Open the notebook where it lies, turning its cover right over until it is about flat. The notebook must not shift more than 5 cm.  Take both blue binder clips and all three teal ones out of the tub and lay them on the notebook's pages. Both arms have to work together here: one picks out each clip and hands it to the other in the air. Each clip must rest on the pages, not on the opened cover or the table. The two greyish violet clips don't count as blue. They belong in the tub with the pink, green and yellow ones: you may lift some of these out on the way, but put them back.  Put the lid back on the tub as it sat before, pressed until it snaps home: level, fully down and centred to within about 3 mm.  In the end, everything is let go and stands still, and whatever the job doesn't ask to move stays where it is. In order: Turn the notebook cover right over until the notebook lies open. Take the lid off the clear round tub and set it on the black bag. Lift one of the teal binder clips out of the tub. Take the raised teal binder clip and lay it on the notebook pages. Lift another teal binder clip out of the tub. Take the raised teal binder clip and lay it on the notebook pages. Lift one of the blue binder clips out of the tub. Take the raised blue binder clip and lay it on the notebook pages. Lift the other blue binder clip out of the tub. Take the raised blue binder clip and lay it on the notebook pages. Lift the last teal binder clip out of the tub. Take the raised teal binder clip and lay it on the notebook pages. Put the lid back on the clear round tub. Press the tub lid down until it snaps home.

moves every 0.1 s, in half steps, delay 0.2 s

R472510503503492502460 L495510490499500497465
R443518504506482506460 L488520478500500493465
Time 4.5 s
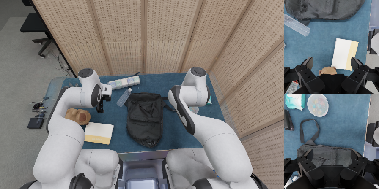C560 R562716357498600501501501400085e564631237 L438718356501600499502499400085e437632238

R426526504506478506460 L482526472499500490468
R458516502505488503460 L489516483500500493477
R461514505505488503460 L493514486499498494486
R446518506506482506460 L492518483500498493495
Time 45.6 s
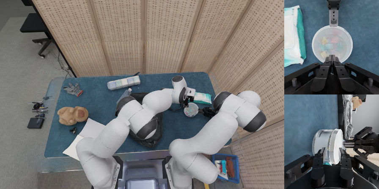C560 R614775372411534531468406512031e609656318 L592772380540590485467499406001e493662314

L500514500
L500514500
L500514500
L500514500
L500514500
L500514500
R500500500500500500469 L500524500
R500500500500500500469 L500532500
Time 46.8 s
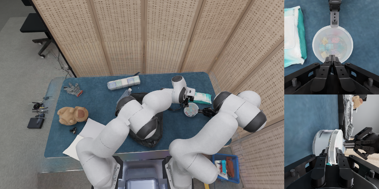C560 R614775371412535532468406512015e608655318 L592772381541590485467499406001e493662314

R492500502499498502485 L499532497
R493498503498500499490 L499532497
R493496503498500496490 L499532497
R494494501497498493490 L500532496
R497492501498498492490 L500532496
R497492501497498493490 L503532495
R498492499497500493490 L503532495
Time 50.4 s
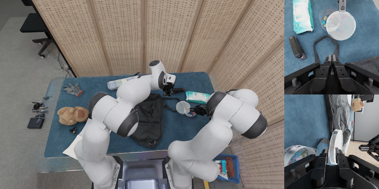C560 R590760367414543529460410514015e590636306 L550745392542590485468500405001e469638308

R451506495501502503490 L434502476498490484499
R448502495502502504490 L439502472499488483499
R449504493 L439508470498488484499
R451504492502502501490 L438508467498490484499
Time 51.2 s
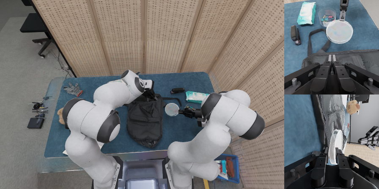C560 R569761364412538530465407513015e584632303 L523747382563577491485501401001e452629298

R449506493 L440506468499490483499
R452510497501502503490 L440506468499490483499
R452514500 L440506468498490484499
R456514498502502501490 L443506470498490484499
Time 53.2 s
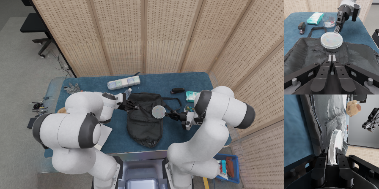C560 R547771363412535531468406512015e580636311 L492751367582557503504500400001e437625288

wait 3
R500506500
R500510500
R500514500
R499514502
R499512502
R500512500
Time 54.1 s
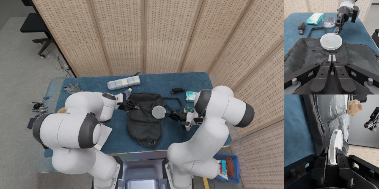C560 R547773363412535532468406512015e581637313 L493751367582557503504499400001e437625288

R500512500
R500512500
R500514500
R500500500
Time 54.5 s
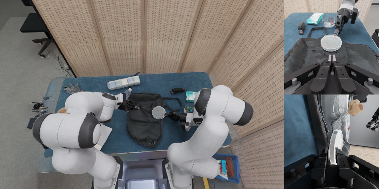C560 R547775363411534532468406511015e582638315 L493751367582557503504499400001e437625288

R500500500500500500490
hold
hold
hold
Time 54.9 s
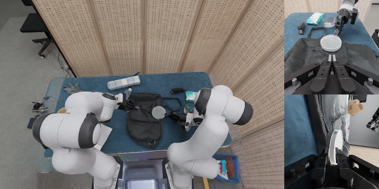C560 R547775363411534532468406511015e582639316 L493751367582557503504500400001e437625288

R500500500500500500514
R500500500500500500513
R500500500500500500513
R500500500500500500505
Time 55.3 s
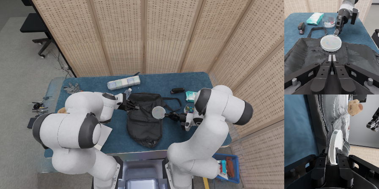C560 R547775363411534532468406511023e582639316 L493751367582557503504500400001e437625288

hold
hold
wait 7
R528494490497500493500
R556488479496500488500
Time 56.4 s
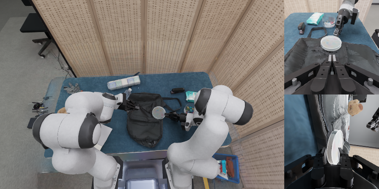C560 R547775363411534532468406511028e582638315 L493751367582557503504500400001e437625288

R548484481497500491500
R522476488492500483500
R505476492486498470500
R510462495486498462500
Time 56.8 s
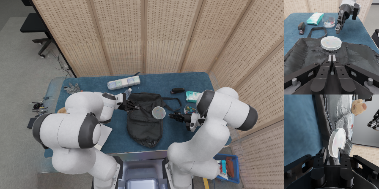C560 R555774360415542531460409514028e580633306 L493751367582557503504500400001e437625288

R513458492487500465500
R518472488487500465500
R515472491485500464500
R509474497492490471500
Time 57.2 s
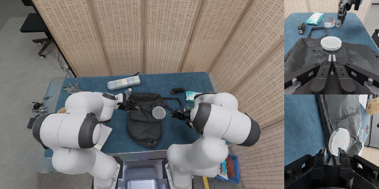C560 R559767360430567525437425522028e570626289 L493751367582557503504500400001e437625288

R511486498498480477500
R514500504503474485500
R513504509506468487500
R510504511508466488500
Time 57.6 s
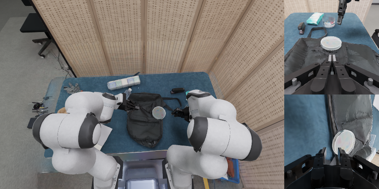C560 R561763359441579516422438514028e565624280 L493751367582557503504500400001e437625288

R512506510508466488500
R511504509509468489500
R510506511508468488500
R511506509508466488500
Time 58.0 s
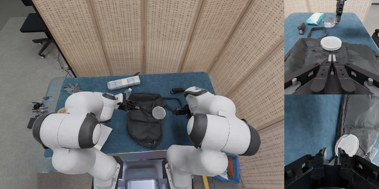C560 R563764361444583507417445489028e566624284 L493751367582557503504500400001e437625288

R511504512509466487500
R512504510508468488500
R512506510508468488500
R510506511508466488500
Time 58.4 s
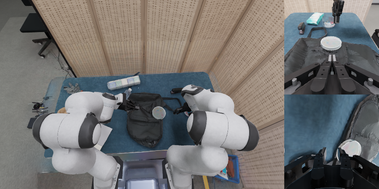C560 R566765363451587500418454465028e566625287 L493751367582557503504500400001e437625288

R511506512509466487500
R510504511509468487500
R512504510509468487500
R512506510508466488500
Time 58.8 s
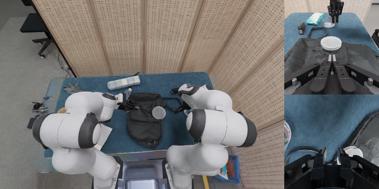C560 R568766366460592494427464442028e566625289 L493751367582557503504500400001e437625288

R511506512508466488500
R511506512509468487500
R511506512509468487500
R511506509509468487500
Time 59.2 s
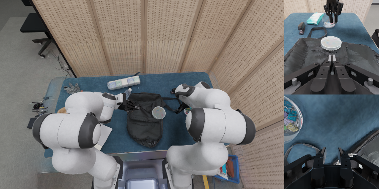C560 R570767368470595492441475423028e566626291 L493751367582557503504500400001e437625288

R512506510508468488500
R512504510509466487500
R512504510509466487500
R511504512509468487500
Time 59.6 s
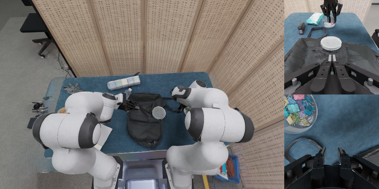C560 R572768370481598492461485409028e566626292 L493751367582557503504500400001e437625288

R511506509508468488500
R512506510509468489500
R511506512510468488500
R507504507505482492500
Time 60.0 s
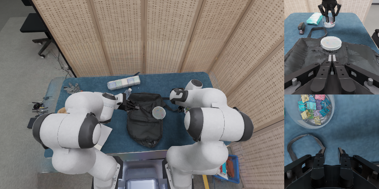C560 R574769373491599495484493402028e565626292 L493751367582557503504500400001e437625288

R506504506505482492500
R509502508507472490500
R507504507505482492500
hold
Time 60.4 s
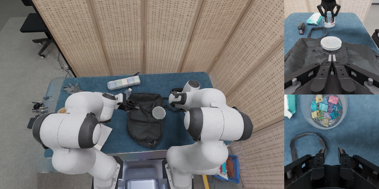C560 R576769375499600499502499400028e565626293 L493751367582557503504500400001e437625288

hold
hold
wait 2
R513500501496514502494
R525500502491528503494
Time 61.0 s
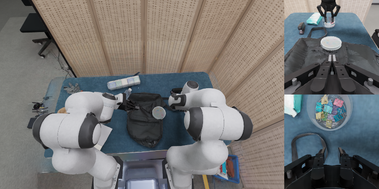C560 R576770375500600499504499400028e566626293 L493751367582557503504500400001e437625288

R533498505488534504500
R527498506490534505500
R524500504490532505500
R528500501490532505500
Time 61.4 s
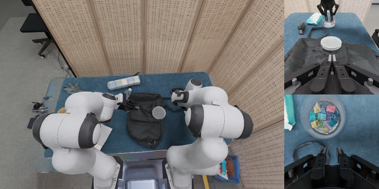C560 R582769375497600493480493402022e567627296 L493751367582557503504500400001e437625288

R528500504490534505500
R527498503490534505500
R527500503488532504500
R527500506489532502500
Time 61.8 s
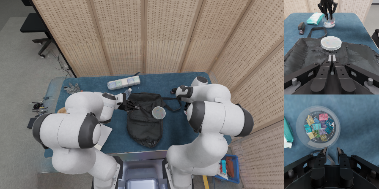C560 R588770375491599487457484411022e570628299 L493751367582557503504500400001e437625288

R527500506490532505500
R527498503490532505500
R527498503490534505500
R526498505490534505500
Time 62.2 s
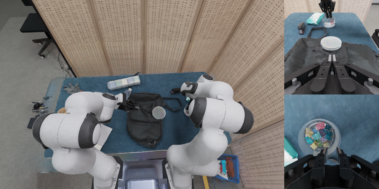C560 R594770376485597482437476426022e573630303 L493751367582557503504500400001e437625288

R522504502490532505500
R522508502490532505500
R508524498495518504500
R493532496
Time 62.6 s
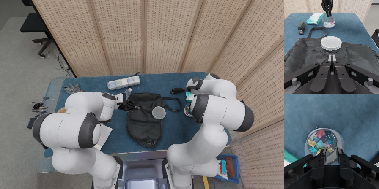C560 R600771376477595480421470447022e575632307 L493751367582557503504500400001e437625288

R487534494
R491524496
R497518498
R497514498
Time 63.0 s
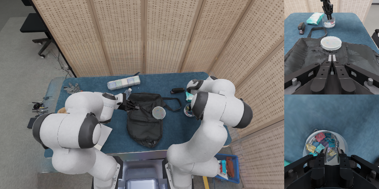C560 R599776375476595479420469448022e577634310 L493751367582557503504500400001e437625288

R495514497500502500500
R494514498
R494514498
R496514500
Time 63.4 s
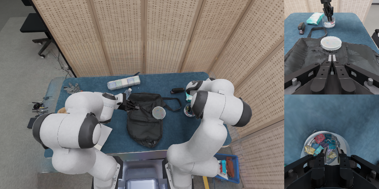C560 R598780374476595479420469449022e577635312 L493751367582557503504500400001e437625288

R496506500
hold
hold
hold
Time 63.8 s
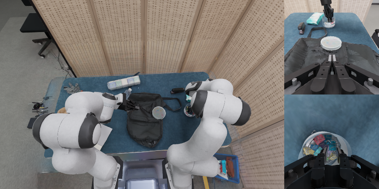C560 R598782374476595479420469449022e577636313 L493751367582557503504500400001e437625288

hold
R497502501
R497506498
R497510498
R497512498
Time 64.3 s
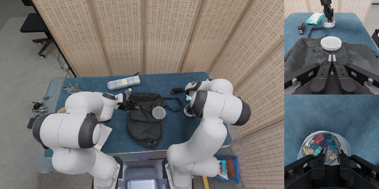C560 R598782374476595479420469449022e577636313 L493751367582557503504500400001e437625288

R497512501
R498510499
R498510499
R497510498
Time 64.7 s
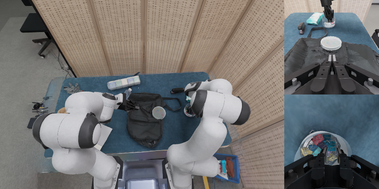C560 R597784374476595479420469449022e578636314 L493751367582557503504500400001e437625288

R498508499
R497506501
R500500500
hold
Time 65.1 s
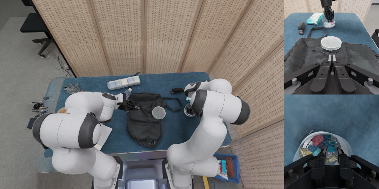C560 R597784373476595480420469449022e578637314 L493751367582557503504500400001e437625288

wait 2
R500502500500500500489
R500502500500500500489
R500502500500500500492
R500502500500500500495
R500502500500500500495
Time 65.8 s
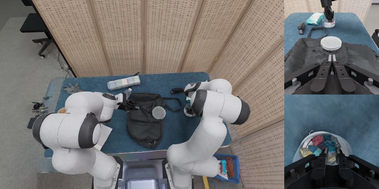C560 R597784373476595480420469449016e578637314 L493751367582557503504500400001e437625288

R500502500500500500495
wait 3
R506474506 L504500500500500500526
R514444511 L509500501500500500526
R519422515 L513500501500500500523
R511420509 L513502501500500500514
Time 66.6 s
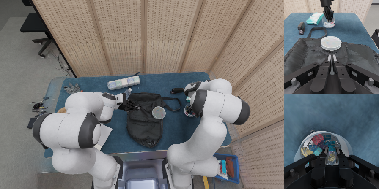C560 R598780375476595480420469449016e577636312 L493751367582557503504499400012e437625288

R500430507 L513502501500500500505
R496436507500498500490 L512504503
R473446501507488504490 L516504505
R449460493512478510490 L518504505
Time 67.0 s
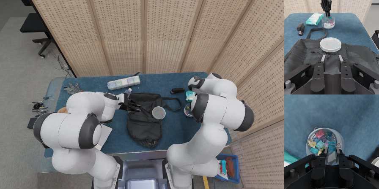C560 R599765378476595480420469448016e575631305 L496750366582557503504499400027e438625288

R455480492509486508490 L512504503
R457486493510488507490 L511504502
R449488491512482508490 L511504502
R438486489512484508490 L513504501
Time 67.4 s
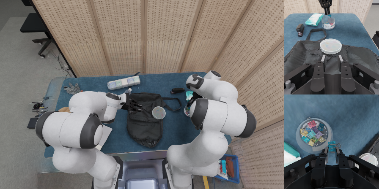C560 R590760377472595484430468436016e571628298 L498751367582557503504499400027e439625289

R438482489512484508490 L514504504
R439486491514482511490 L514504504
R443488492512484510490 L512504503
R440486490512484508490 L513506501
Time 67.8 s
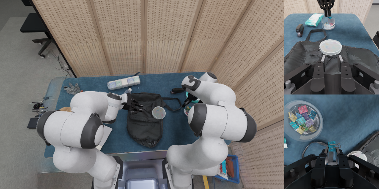C560 R577758375467594488442470424016e568626293 L501751367582557503504499400027e440625289

R437484490512482508490 L512504503
R442486491512484508490 L512504503
R442488491512484508490 L512506503
R438486489512482510490 L514508504
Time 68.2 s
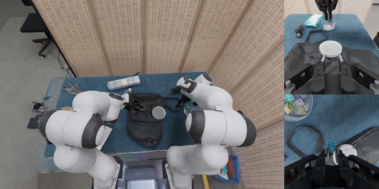C560 R564756374463593492454474415016e565625287 L503751367582557503504499400027e441625290

R440486490511484509490 L514508504
R440486490512484508490 L512508503
R440486490513482509490 L512506503
R442486491512486510490 L512506503
